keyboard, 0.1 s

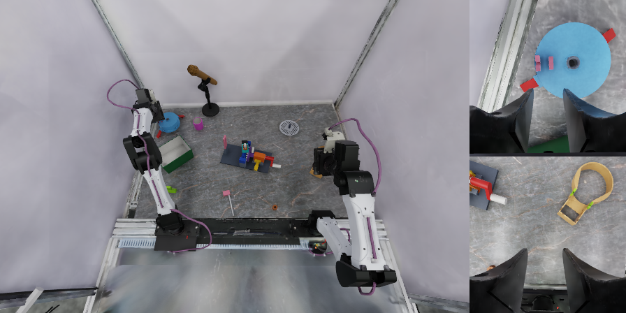R 304 726 373, -1 68 73, 100 -2 3, 44. L -460 848 733, -20 77 61, 95 0 30, 35. Camera 971, -4 87 50, 100 5 0

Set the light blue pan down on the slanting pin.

R> a1 f2 s1 k1
